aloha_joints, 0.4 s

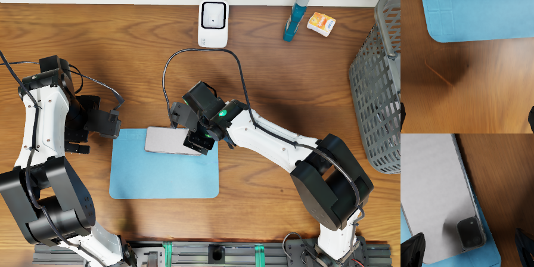R joints 41 115 77 -30 -7 -24, 328 60 50, 20 33 -92, 92 -40 6, 73. L joints 14 106 81 -68 0 112, 320 333 105, -4 -1 -100, -99 14 4, 98. Camera 41 60 919, 31 -1 -95, -5 -100 0
[0.252, 1.850, 1.421, -1.184, 0.008, 1.953, 1.00, 0.711, 2.009, 1.344, -0.529, -0.122, -0.423, 0.74]

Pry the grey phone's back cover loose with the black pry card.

[0.085, 1.791, 1.356, -1.160, 0.005, 1.763, 1.00, 0.653, 1.863, 1.125, -0.310, -0.164, -0.304, 0.74]
